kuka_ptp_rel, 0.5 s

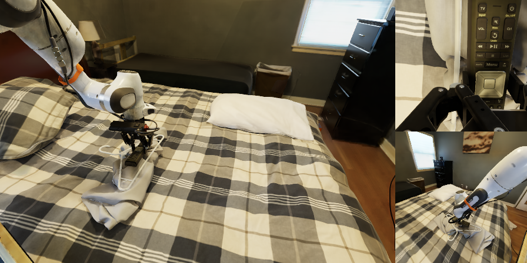R joints 39 43 -20 -108 19 145 -16, 572 201 97, -5 -6 -100, -41 91 -3, 50. Camera 98 -388 660, 72 44 -53, 54 -84 4

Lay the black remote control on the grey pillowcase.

PTP_REL {A1 0.33, A2 0.08, A3 -0.27, A4 -0.04, A5 0.02, A6 0.04, A7 0.15}
GRIP(9.6)
